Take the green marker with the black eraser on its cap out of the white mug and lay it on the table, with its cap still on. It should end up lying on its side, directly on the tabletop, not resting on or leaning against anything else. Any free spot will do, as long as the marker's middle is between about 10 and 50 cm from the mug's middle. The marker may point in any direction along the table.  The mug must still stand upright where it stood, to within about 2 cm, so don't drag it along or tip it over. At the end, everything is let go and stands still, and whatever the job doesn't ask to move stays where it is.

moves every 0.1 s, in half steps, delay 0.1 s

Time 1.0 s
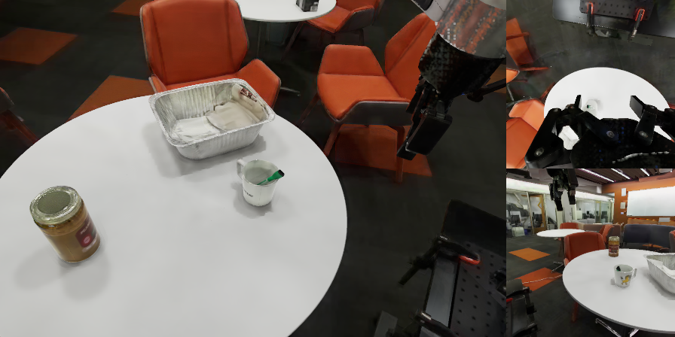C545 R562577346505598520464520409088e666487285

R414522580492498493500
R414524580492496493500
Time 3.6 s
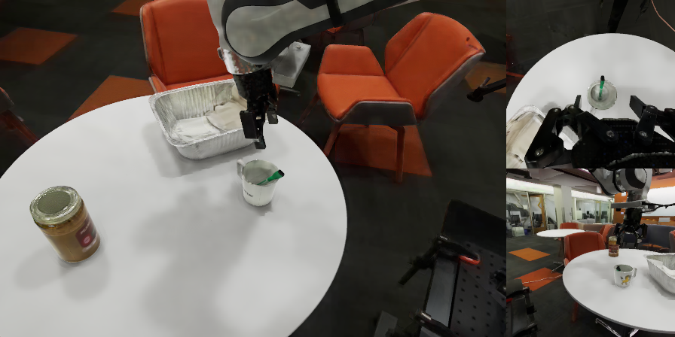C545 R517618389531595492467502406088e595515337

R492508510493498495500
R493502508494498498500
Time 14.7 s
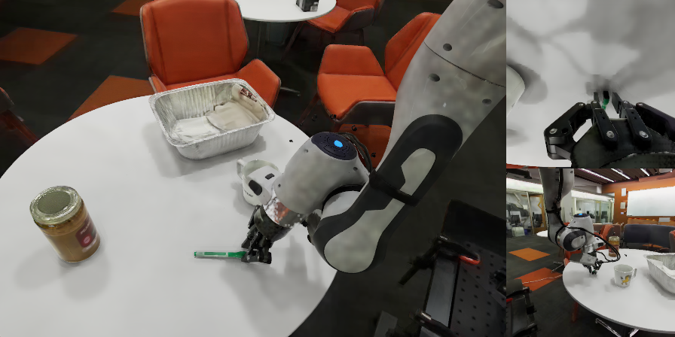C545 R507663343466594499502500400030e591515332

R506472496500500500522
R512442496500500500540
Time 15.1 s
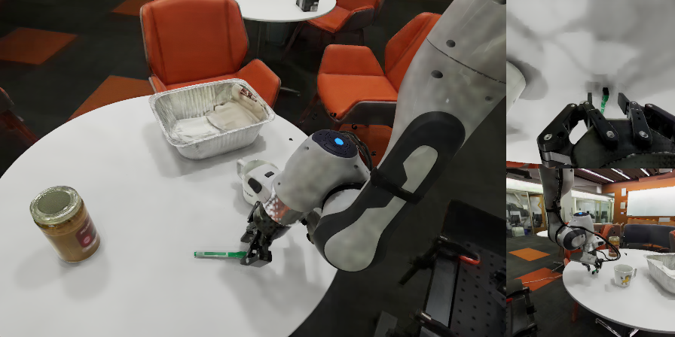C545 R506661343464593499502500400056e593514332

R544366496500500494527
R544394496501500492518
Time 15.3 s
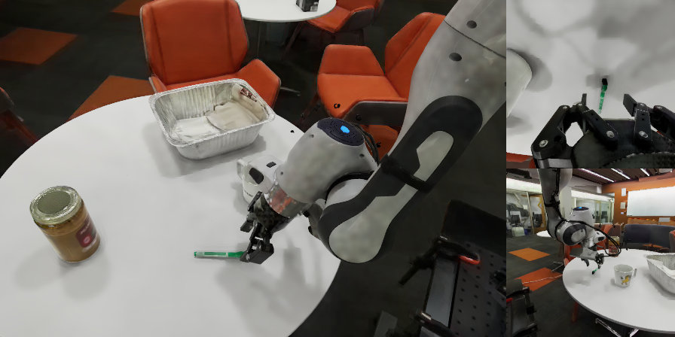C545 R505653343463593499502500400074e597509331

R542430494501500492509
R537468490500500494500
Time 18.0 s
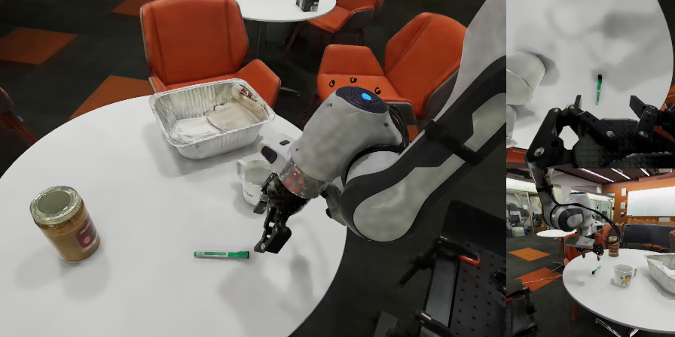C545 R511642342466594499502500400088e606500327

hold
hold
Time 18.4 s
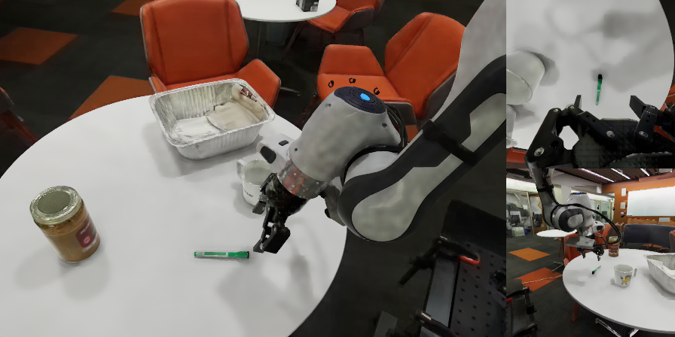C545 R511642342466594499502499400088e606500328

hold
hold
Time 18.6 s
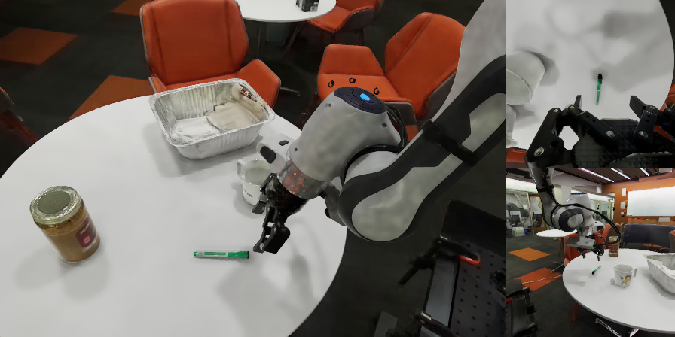C545 R511642342466594499502499400088e606500328

hold
hold
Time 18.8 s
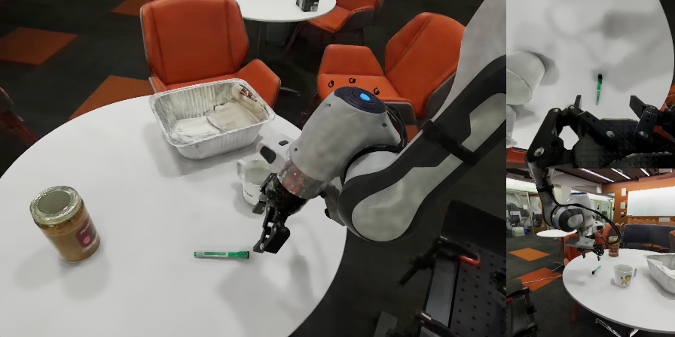C545 R511642342466594499502499400088e606500328

done
